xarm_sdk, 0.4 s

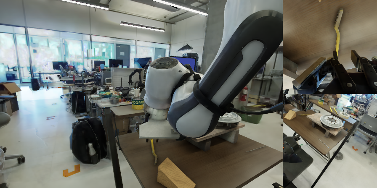R 693 275 65, 43 -17 -89, 37 93 0, 36. Camera 243 530 358, 89 -40 -20, -40 -91 2
arm.set_servo_cartesian([692.8, 275.3, 64.5, 180.0, 27.7, 158.5])
arm.set_gripper_position(340)

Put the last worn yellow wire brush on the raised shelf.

arm.set_servo_cartesian([693.1, 266.9, 63.4, 179.9, 27.8, 157.3])
arm.set_gripper_position(339)
